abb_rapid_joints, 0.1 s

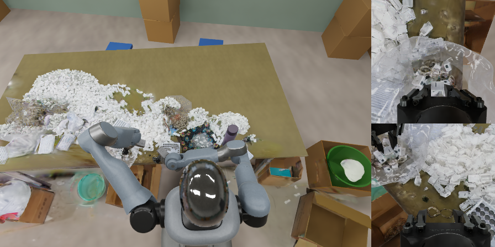R joints -1 85 -67 92 95 -26 52, 419 253 50, 44 47 -77, 71 -70 -1, 51. L joints 119 59 -35 -96 -41 28 32, 439 470 72, 5 44 -89, -99 11 0, 26. Camera -86 41 1325, 50 0 -86, -4 -100 -2
T_ROB_R: MoveAbsJ [-0.6,85.2,-67.3,91.7,94.7,-25.6,51.7], vmax, fine, tool0;
T_ROB_R: g_MoveTo 50.9;
T_ROB_L: MoveAbsJ [118.8,59.0,-35.2,-95.8,-40.8,28.4,31.6], vmax, fine, tool0;
T_ROB_L: g_MoveTo 26.2;

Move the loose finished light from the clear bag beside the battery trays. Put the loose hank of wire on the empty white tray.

T_ROB_R: MoveAbsJ [-0.2,80.6,-66.6,96.9,95.5,-25.1,54.4], vmax, fine, tool0;
T_ROB_R: g_MoveTo 44.1;
T_ROB_L: MoveAbsJ [116.4,60.3,-34.9,-97.1,-44.2,27.7,32.2], vmax, fine, tool0;
T_ROB_L: g_MoveTo 20.0;
